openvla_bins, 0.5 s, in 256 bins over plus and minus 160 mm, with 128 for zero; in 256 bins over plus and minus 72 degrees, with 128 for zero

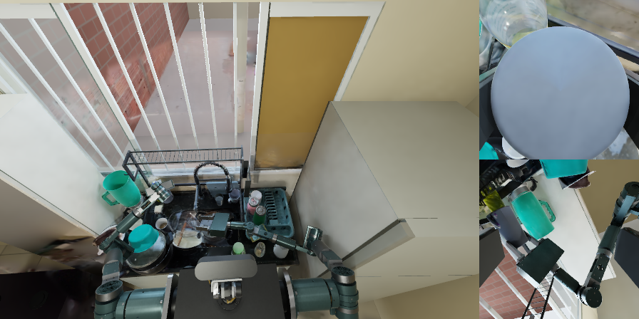R -221 363 1134, -99 -4 11, -12 35 -93, 80. L -487 191 1256, -24 21 95, 89 -34 30, 63. Camera 1544, 1 -65 -76

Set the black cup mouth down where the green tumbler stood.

128 128 128 128 128 128 255 135 151 214 128 128 126 73
